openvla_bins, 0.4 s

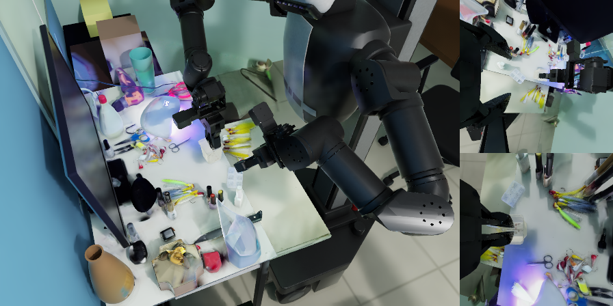R -60 -21 1309, 0 64 77, -52 -66 55, 9. L 58 16 1108, -37 12 92, 80 -46 38, 92. Camera 1047, 0 -64 -77

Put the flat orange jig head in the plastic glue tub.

128 117 114 128 129 129 26 128 128 128 128 128 128 255
